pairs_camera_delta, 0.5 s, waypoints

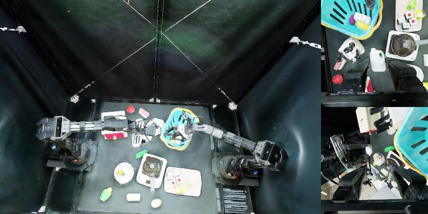R 44 167 1047, -86 25 45, 52 42 74, 61. L -84 178 1067, 42 42 81, -8 90 -43, 40. Camera 1236, 5 -46 -89

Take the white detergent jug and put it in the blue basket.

R: position x=-20 y=-12 z=-17 rotation rx=-7.1 ry=-4.2 rz=+2.8 | L: position x=+36 y=-13 z=-15 rotation rx=-1.8 ry=+4.8 rz=-1.9 grip=-12
